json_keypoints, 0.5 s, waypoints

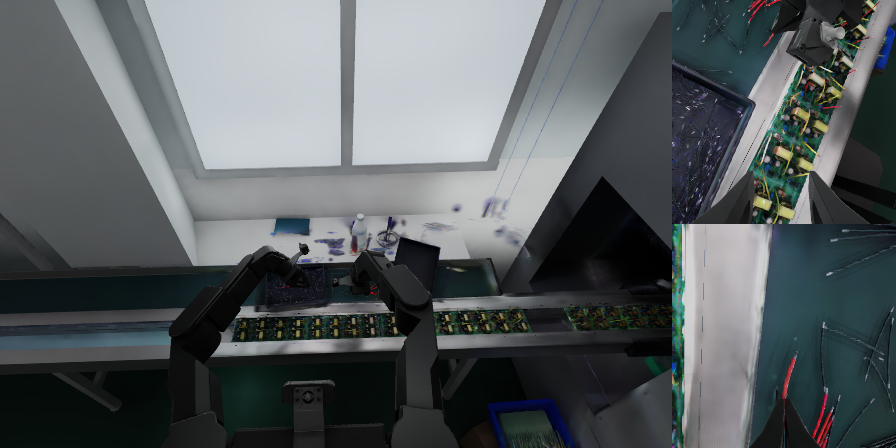R 597 -129 38, 8 17 -98, 99 14 10, 0. L 562 48 162, -8 -62 -78, -81 -42 42, 31. Camera -109 -54 1141, 70 -1 -72, -3 -100 -2
{"right": {"points": [587.5, -149.5, 156.1, 586.6, -130.8, 37.2, 606.6, -128.0, 39.2]}, "left": {"points": [571.9, 122.2, 255.2, 541.4, 37.1, 172.2, 582.6, 58.6, 150.9]}}

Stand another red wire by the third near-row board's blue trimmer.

{"right": {"points": [589.6, -148.9, 163.1, 590.0, -130.4, 44.1, 609.7, -127.5, 46.3]}, "left": {"points": [571.7, 122.1, 255.5, 540.8, 36.9, 172.6, 582.9, 58.9, 150.8]}}
